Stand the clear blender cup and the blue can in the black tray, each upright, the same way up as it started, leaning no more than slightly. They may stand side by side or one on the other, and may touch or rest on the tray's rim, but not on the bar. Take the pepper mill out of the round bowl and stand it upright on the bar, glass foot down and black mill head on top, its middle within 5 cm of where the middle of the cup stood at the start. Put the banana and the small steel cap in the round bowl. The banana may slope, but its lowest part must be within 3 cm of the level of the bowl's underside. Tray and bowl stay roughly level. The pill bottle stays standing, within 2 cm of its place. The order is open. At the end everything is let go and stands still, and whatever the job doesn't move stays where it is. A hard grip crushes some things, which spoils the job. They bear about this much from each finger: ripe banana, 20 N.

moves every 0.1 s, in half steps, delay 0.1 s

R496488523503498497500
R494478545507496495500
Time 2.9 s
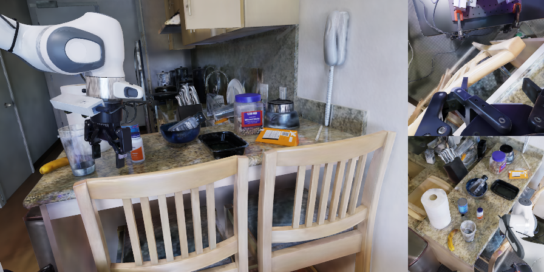C516 R432563407487599498416490554085e369470316

R487472593510494492500
R482468634513492490500
R479474665515492488500
R479482680513492489500
R481488686513492489500
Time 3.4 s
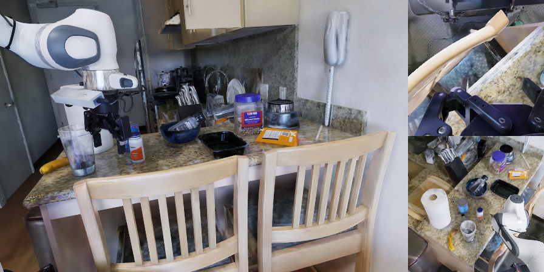C516 R428559430494600507412492547085e373468324

R482492688511492489500
R482492690512492491500
R483492692513492490500
R484492693513492490500
R482492694513492490500
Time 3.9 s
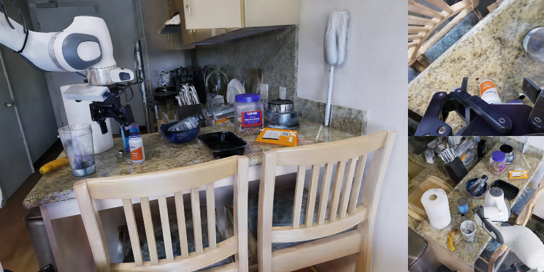C516 R423558462502599516408495540085e380465343

R482490694513494490500
R484490693513494489500
R487490690515492488500
R489492689514492486500
R492492664511494489500
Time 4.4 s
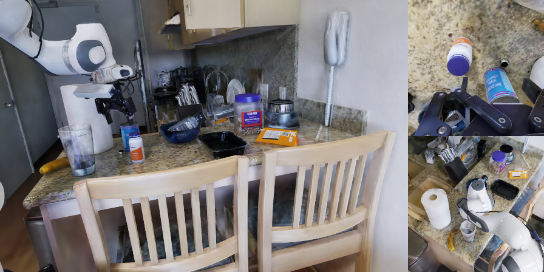C516 R418556494507596526406498533085e386466362

R494494642509496490500
R501494596506498493500
R506492560505500496500
R507490534
R508488520
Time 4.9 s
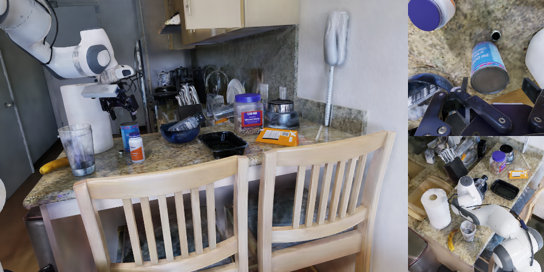C516 R417557507508596528405499531085e388469374

R506488515
R505490513
R504494511
R503498507
R502502506
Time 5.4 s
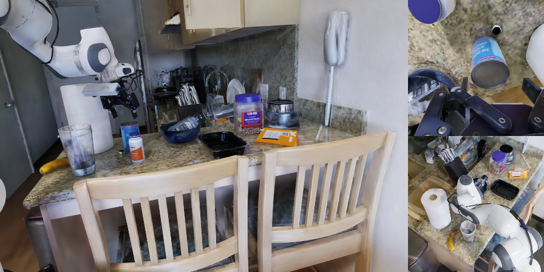C516 R418555508509595529405500532085e388470374

R499502503
hold
hold
hold
hold
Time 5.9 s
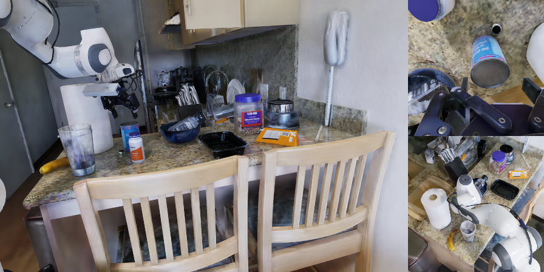C516 R417556509509595529405500532085e389470376

hold
R504516494
R506534493
R509554496
R511570500
R512568504
R512560504
R511538500
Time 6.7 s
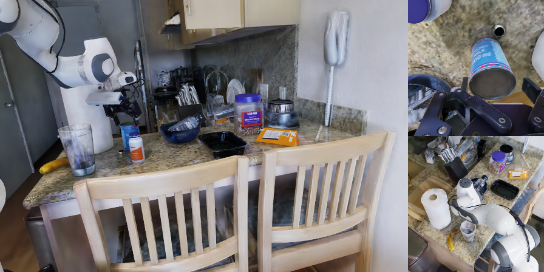C516 R418567511509595529405499531085e390472379

R509520496
R508508493
R507502491
R507500491
R507500491
R506502489
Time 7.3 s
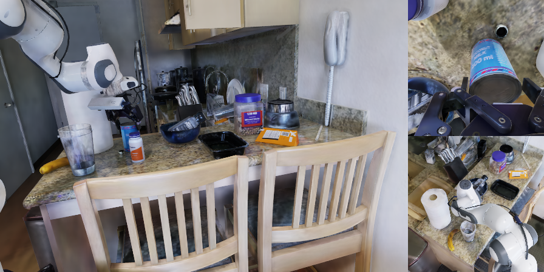C516 R419568511509595529405499532085e390472381

R505502490
R503500490
R499498492
R498496494
R499496496
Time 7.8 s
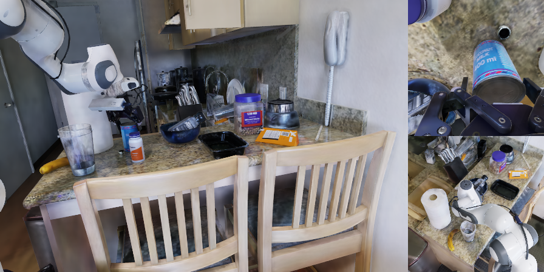C516 R419569510509595529405500532085e390472380

R499496496
hold
hold
hold
hold
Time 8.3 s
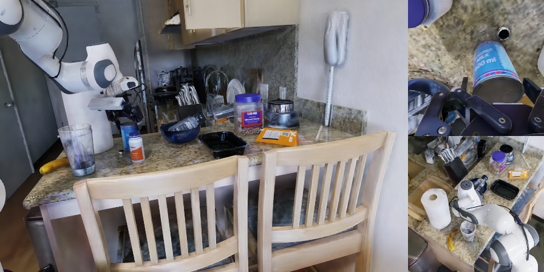C516 R419568510509595529405500532085e390472380

hold
R499502503500500500460
R499500503500500500460
R499500503500500500460
R499502503500500500460
R499502503500500500460
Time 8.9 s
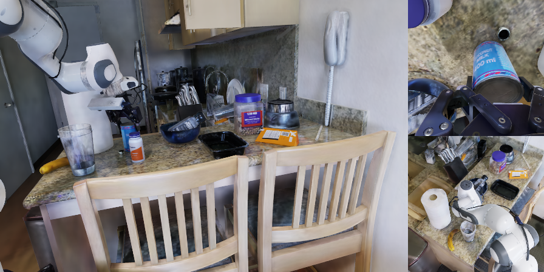C516 R419568510510595529405500532072e390472379

R499502503500500500460
R499474503
R499448503500502500490
R507402502500506500490
R515356500500512500490
R558342494500516500490
R596348488500518500490
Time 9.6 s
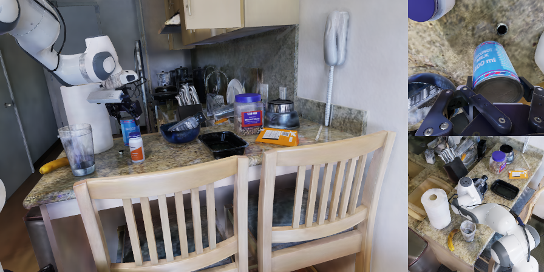C516 R421556510511595529406500535072e390471377

R633382482500518500490
R654414482501516502490
R662442485499514503490
R662456490499510503490
R660470497500510504490
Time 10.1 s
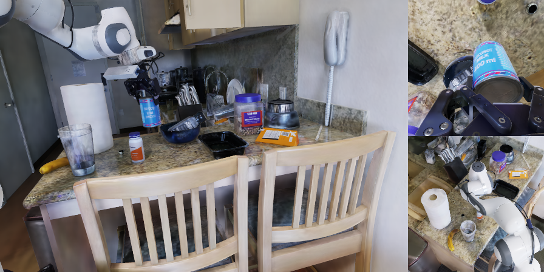C516 R453541503517595527413502549072e395471376

R660478501500508504490
R660490503500508504490
R663498504501508504490
R662510507502508506490
R662518507502506506490
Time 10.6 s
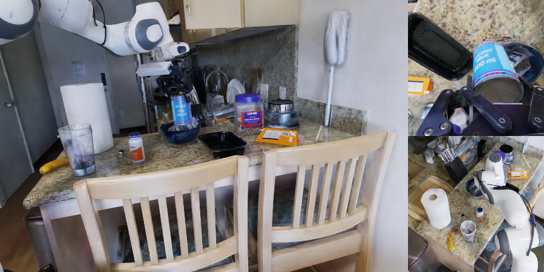C516 R484543498519595524418502557072e404477383

R656532507501506504490
R649542508501508504490
R611552514503506503490
R576554519503504503490
R540530525
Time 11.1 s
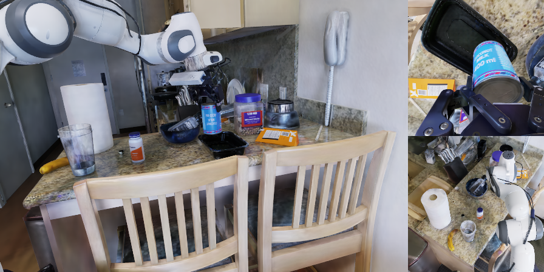C516 R506556495520596521423502563072e414484389

R520504529507498502490
R510482526507496502490
R509472522507496502490
R506474521507496502490
R505478517507496502490
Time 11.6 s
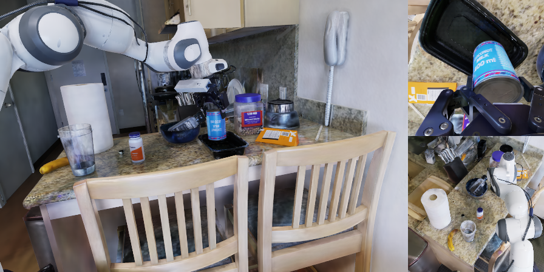C516 R507557497520596522423502564072e416487392

R505484513505496502490
R505492507
R505500502
hold
hold
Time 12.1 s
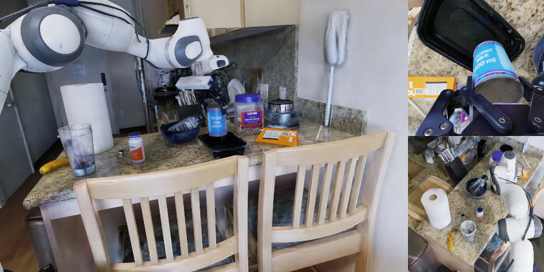C516 R508555498520595524422500562072e416488392

R496500500
R494498500
R496496500
R497498499
hold
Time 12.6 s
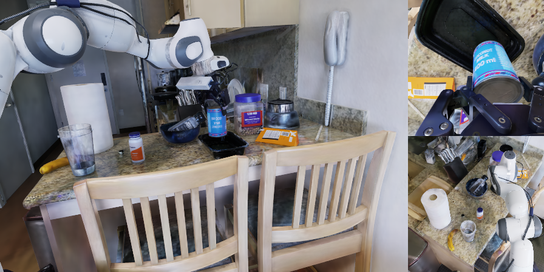C516 R508555499519595524422500562072e417488392

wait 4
R499516498
R499534498
R499552498
R500564500
R503564503
R504558505
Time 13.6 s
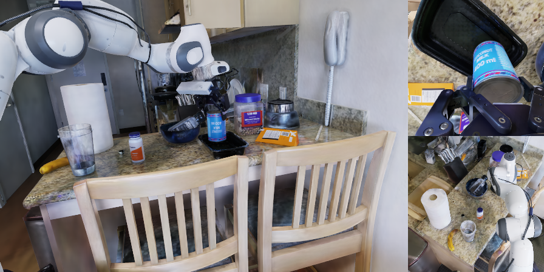C516 R508563498518596522422500562072e417489393

R503538503
R503522503
R503508503
R503504501
R503504501
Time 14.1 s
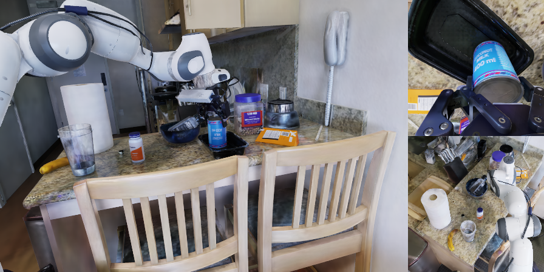C516 R508567498518596522422500562072e418490394

R503504501
hold
hold
R497502497
R494502496
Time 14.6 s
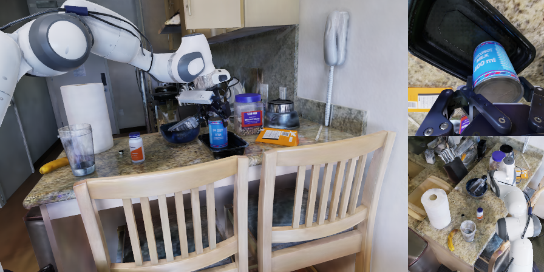C516 R509567499519595524422500563072e418490394

R494502496
R496502495
R497502497
hold
hold
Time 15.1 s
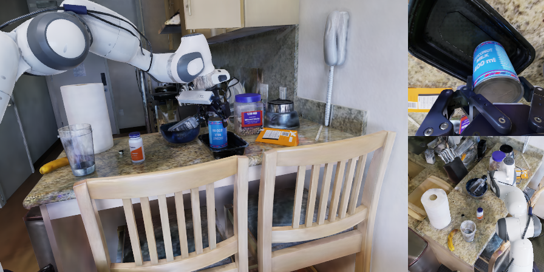C516 R508567499519595524422500562072e417489393

hold
R498502501498500501514
R498500501498500501513
R498500501498500501513
R498502501498500501507
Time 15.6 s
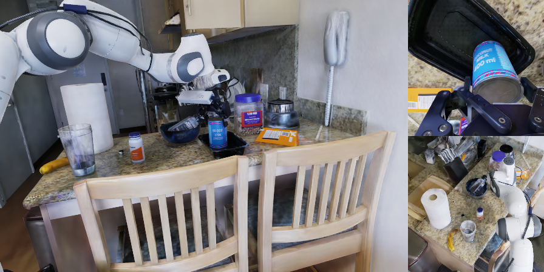C516 R508567499519595525422500562085e417489393

R499504498
R499506498
R499506498
R502504499
hold
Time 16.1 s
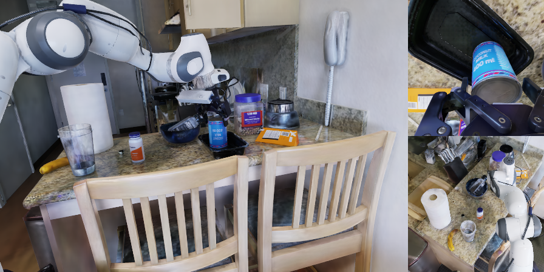C516 R508567498519595524422500562085e417489393

R503502501
R503502501
R503502503
R505502502
R505502502
R505502502
R505500502
R505500502
R505498502
R504498500
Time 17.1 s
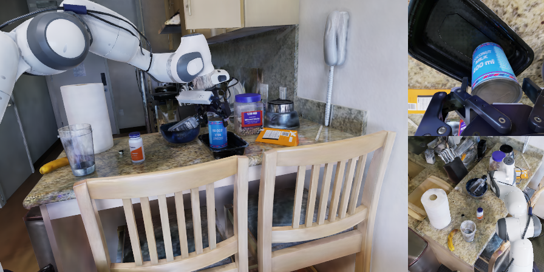C516 R508567499518595524422500562085e417489393

R498476494
R493452488
R470422478
R444400466500498500500
R400404454499494498500
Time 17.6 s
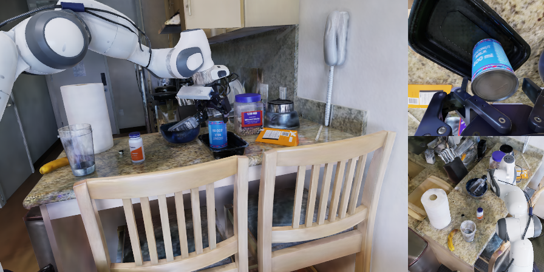C516 R507560499519595525421500562085e415486391

R363420442497494499500
R335442432498494501500
R321456422496494501500
R317464418498494501500
R319468417500494500500
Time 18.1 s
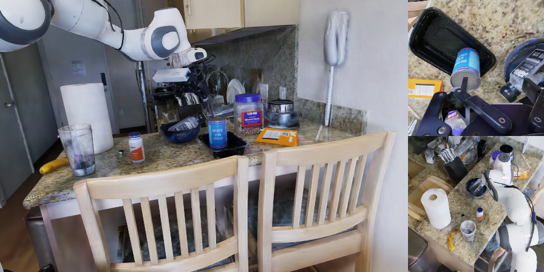C516 R480545493518595524417501556085e401474377

R319472417500496500500
R319474419502496499500
R320478421501494497500
R322484420501494497500
R324490419501494497500
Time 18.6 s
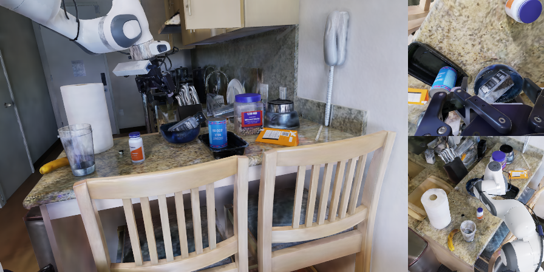C516 R449538484516596525414501551085e389466359

R326494418501494497500
R328500418
R330504417500496496500
R332508418500496496460
R335512419500494496460
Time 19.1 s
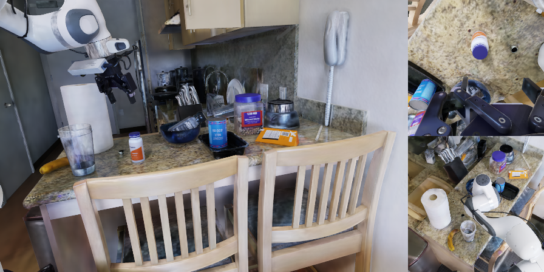C516 R421536476515595526411501546082e380464344

R339516419500496496460
R342520421500496496467
R344520422500496496477
R350522424501496497486
R375520433
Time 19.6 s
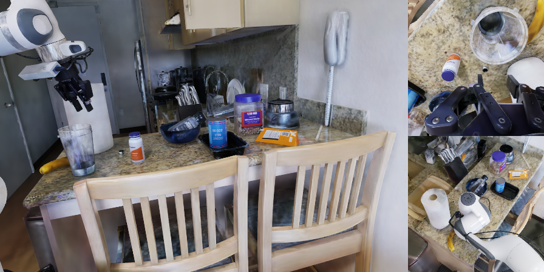C516 R387537466515595526408503540038e374466330

R399520441502500499500
R441518454
R472518466
R492518473
R497518477
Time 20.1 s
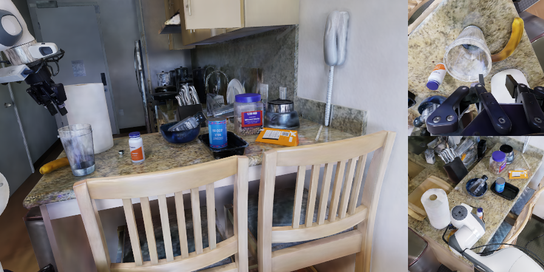C516 R378537462515595527408504538038e372468324

R496518478
R497514482
R497508488
R500502494
hold
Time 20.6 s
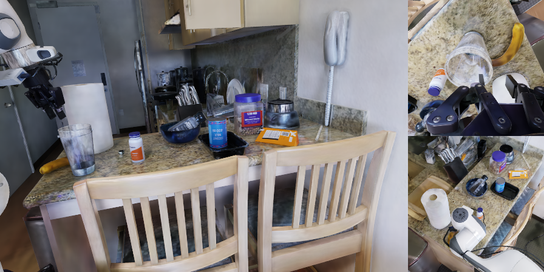C516 R377539459515595526408503540038e371468322

R502498506
R503500507
R501500508
R500500506
R500502506
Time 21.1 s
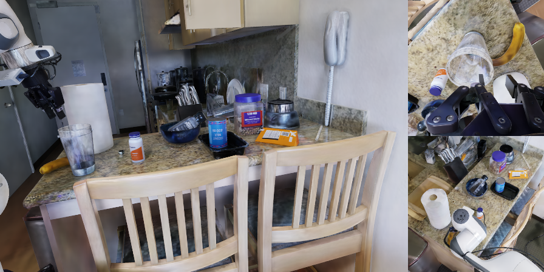C516 R378539459515595527409503541038e371469321

R500502504
R500502504
R500502504
hold
hold
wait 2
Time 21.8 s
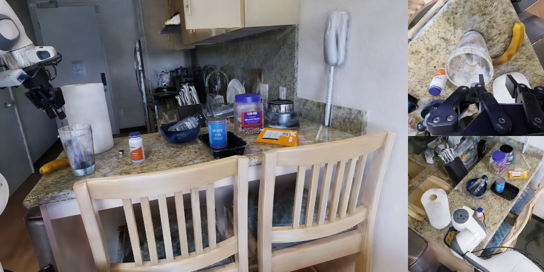C516 R378540459515595527409503541038e371468323

hold
R498496501
R502514506
R504530511
R508552516
R511570517
R512570515
R513564512
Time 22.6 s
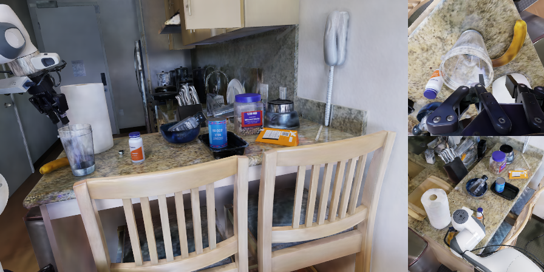C516 R378547463514595527408502540038e371467326

R510540505
R508522499
R505508496
R506504493
R506502493
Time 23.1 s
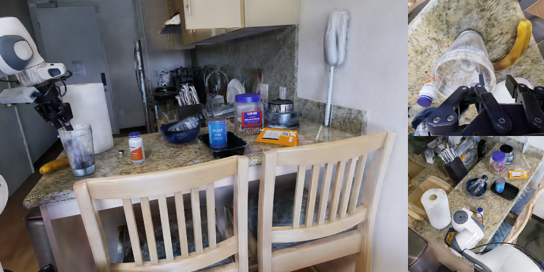C516 R379552464514595527408502540038e372466329

R506502493
R506502493
R504500494
R502498495
hold
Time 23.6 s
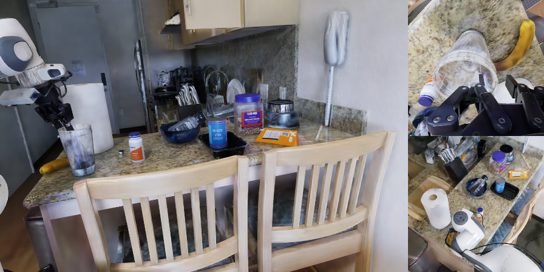C516 R379552463515595527408503540038e371467328

hold
hold
hold
hold
hold
R499502503498500501462
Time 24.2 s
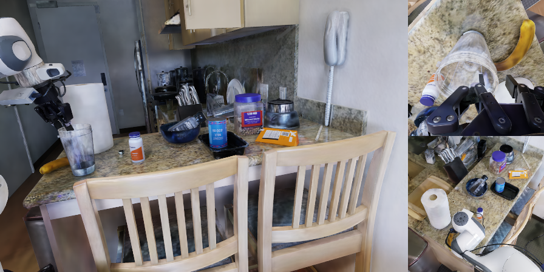C516 R379552463515595527409503540036e371467328

R499500503498500501462
R499500503498500501465
R499500503498500501476
R499500503498500501486
R499500503498500501494
